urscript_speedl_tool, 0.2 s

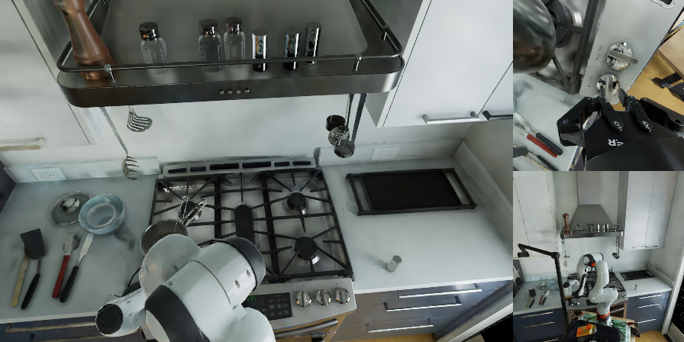R -363 1144 357, -2 94 33, 38 31 -87, 36. Camera 1196, 0 76 65, 100 1 0

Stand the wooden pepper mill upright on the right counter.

speedl(in_tool([0.010, -0.027, -0.177, 0.04, -0.08, 0.13]), a=5)
rq_move(150)
